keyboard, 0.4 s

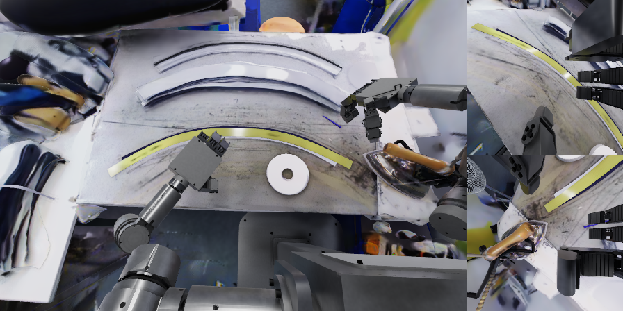R 403 601 305, 22 81 -55, -14 -53 -84, 110, tips -61 -34 151, -95 -158 147, -72 -181 144, -6 -89 62. L -95 625 196, -14 99 6, 17 -4 98, 61, tips -57 76 133, -69 144 127, -47 171 130, -11 105 32. Camera 747, -2 94 33, 100 2 0

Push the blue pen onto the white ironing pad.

R> a16 f41 w13 k6 j3 z14 thumb 0 5 1 index -5 -7 -1 middle -5 -7 -1 L> z3
